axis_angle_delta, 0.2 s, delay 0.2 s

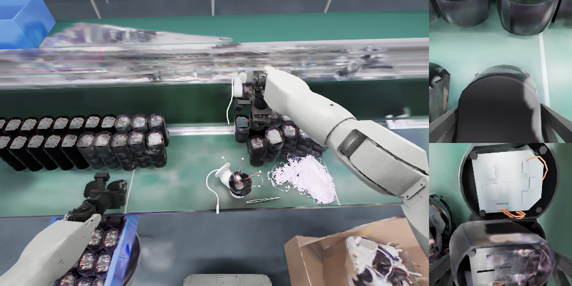R 741 -117 123, 0 -1 -100, 100 -1 0, 89. L 458 466 16, 68 2 -74, 3 -100 0, 75. Base. Head 0 58. Camera 160 60 834, 54 1 -84, 0 -100 -1

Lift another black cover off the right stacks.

right position: 0.0 0.2 0.1; rotation: 0.01 0.05 1.00 0.4; gripper: 6.8
left rotation: -0.95 -0.30 0.10 0.1; gripper: 7.6
base: 0.0 0.0 0.0
